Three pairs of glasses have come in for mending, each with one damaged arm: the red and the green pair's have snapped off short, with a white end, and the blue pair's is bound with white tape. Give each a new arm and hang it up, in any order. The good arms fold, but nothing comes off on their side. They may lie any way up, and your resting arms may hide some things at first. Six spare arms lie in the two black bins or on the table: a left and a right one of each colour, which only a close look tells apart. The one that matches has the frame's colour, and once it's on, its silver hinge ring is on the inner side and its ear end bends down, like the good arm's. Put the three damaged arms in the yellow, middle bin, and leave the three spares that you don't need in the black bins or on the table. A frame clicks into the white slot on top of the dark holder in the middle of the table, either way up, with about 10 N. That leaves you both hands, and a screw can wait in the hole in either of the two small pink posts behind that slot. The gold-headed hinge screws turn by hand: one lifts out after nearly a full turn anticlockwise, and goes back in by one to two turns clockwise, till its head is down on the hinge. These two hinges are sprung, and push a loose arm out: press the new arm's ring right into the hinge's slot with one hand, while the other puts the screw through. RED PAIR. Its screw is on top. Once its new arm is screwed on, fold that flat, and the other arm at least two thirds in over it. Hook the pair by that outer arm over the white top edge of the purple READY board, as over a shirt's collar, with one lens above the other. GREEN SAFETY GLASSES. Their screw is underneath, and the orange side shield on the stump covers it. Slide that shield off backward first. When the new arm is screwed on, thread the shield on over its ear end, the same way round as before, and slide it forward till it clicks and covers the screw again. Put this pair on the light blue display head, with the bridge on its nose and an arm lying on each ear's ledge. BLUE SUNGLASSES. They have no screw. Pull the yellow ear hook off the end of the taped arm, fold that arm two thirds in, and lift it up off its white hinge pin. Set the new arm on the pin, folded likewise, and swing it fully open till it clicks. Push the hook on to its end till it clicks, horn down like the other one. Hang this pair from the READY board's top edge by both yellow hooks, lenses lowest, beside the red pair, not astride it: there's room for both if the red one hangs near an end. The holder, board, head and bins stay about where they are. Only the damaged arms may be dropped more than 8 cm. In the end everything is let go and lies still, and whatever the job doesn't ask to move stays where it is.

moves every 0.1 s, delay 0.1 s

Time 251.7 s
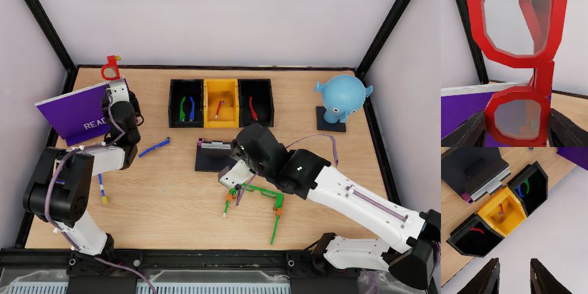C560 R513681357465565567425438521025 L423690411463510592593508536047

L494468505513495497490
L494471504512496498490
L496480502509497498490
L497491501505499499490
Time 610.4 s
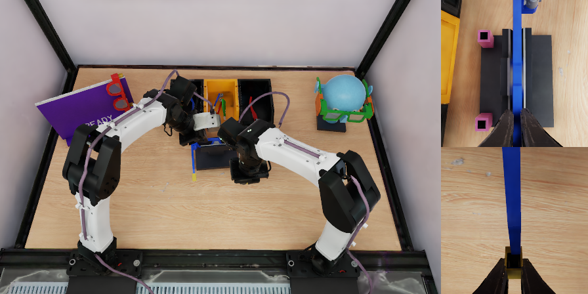C560 R522721348500600497600501508011 L492717382551586505510500400007

R498502511 L477541481488499515500
R497502510 L477541481488499514500
R497502511 L477541481488499514500
R497502511 L477541481488499514500
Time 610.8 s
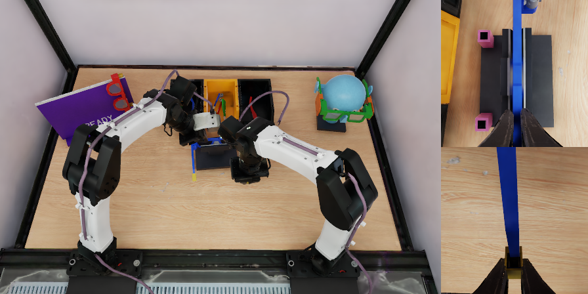C560 R522721348500600495600500508011 L492717382551586505510500400007

R497502511 L477541481488499515500
R498502509 L477542481488499515500
R498501509503500501491 L477542481488499515500
R498500508503500501491 L477541481488499515500
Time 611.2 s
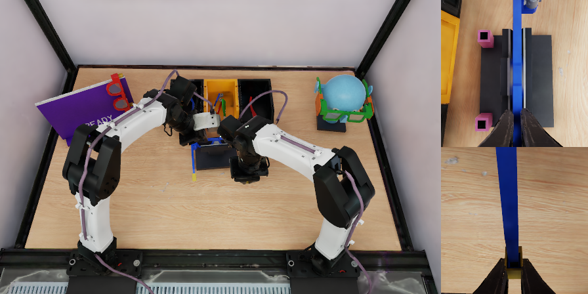C560 R522722349501600494600500508011 L492717382551586505510500400007

R499500503 L477541481488499515500
L477541481488499515500
R500501498 L477541481488499515500
R500501497 L477541481488499515500
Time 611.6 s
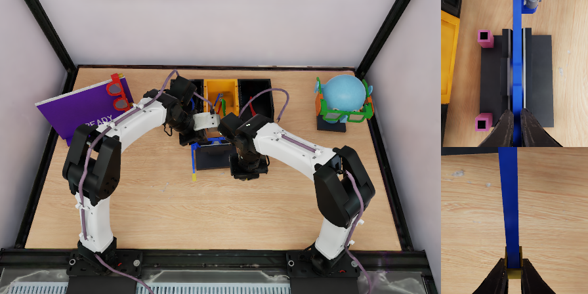C560 R521721351500600497600500508011 L492717382551586505510500400007

R500501497 L477541481488499515500
R501501498 L477541481488499514500
R501501498 L477541481488499514500
R502501499 L477541481488499514500
R501501498 L477541481488499515500
R502501499 L477542481488499515500
R501501499 L477541481488499515500
L477541481488499515500
L477541481488499515500
R498497509504500501491 L477541481488499515500
R495493519509499503491 L477541481488499515500
R492489528512500504491 L477542477486499515500
R489486533515500505491 L477543475485499515500
R488485536516500506491 L477543474485500515500
R487484539517500506491 L478543471484500515500
R487484538517501507491 L478543468483500515500
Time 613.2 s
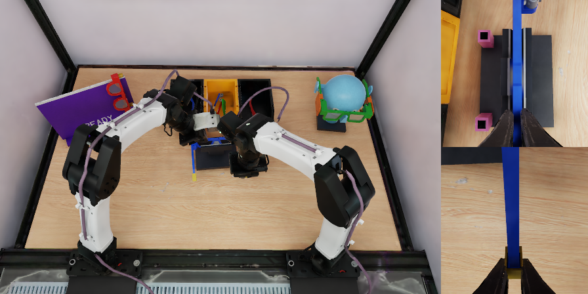C560 R521721352500600499600500509011 L492717382551586505510500400007

R486482541518501507491 L478544467482501515500
R485481543519501508490 L478544465481501515500
R485481544519501508490 L478544465481501515500
R485479546520502508491 L478544463481501515500
R484478549521502508491 L478544462480501515500
R483477551523502509491 L478544460479501515500
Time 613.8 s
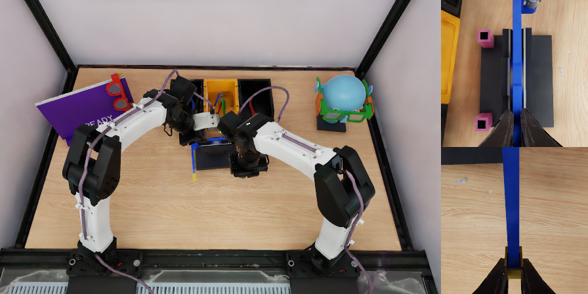C560 R521721353500600499600500509011 L492717382551586505510500400007

R482476553523502509491 L478544459479502515500
R482476553524502509491 L478544459479502515500
R482476553523502509491 L478544459479502515500
R482477553524502510490 L478544459479502515500
R482477553524503510491 L478544459479502515500
R482477552524503510490 L478544459479502515500
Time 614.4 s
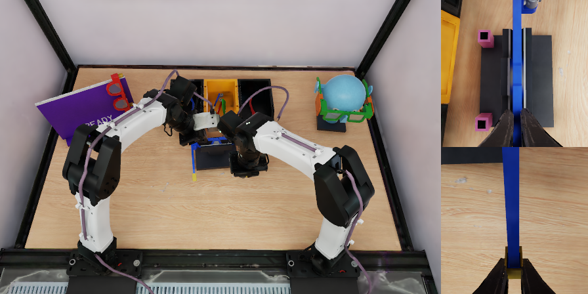C560 R521721353501600499600499510011 L492717382551586505510500400007

R482477552524503510490 L478544459479502515500
R482477552524503510491 L478544459479502515500
R482477552524503510491 L478544459479502515500
R482477552524503510491 L478544459479502515500
R482477553524503510491 L478544459479502515500
R486483540518502508491 L478543468483501515500
R489489528512501506491 L477542475486500514500
R490490527512501505491 L477542476486500514500
R493493519508501504491 L477542478487499514500
R495496512505500503491 L477541480488499514500
R497498506502500502491 L477541481488499514500
R498499504 L477541482488499514500
R499500501499500501491 L477541481488499515500
R500501497498500501491 L477541481488499515500
R501502494497500500491 L477541481488499515500
R502502492496499500491 L477541481488499514500
R502502491495499500491 L477541482488499514500
R503503489494499500491 L477541481488499514500
R504503486493499499491 L477541481488499515500
R504504485493499499491 L477542481488499515500
R504503486493499499491 L477541481488499515500
R504504486493500499491 L477541481488499515500
R505503486493500499491 L477541481488499515500
R505503486493500499491 L477541481488499515500
R505503486493500499491 L477541481488499515500
R504503486493499499491 L477541481488499514500
R504503487494499499490 L477541481488499514500
R503503491496499499491 L477541481488499515500
R501502498 L477541481488499515500
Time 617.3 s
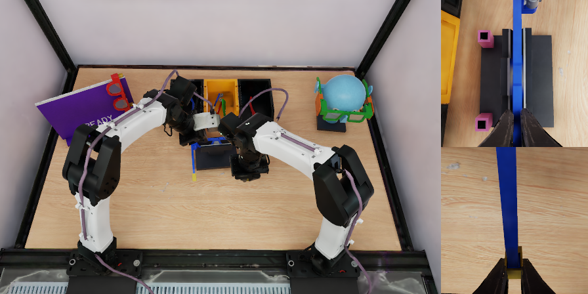C560 R523721349502600492600499510011 L492717382551586505510501400007

R498500504 L477541481488499515500
R497499506 L477541481488499515500
R497499506 L477541481488499515500
R497499506 L477541481488499514500
R497499506 L477541482488499514500
R497499505 L477541481488499514500
R497499505 L477541481488499515500
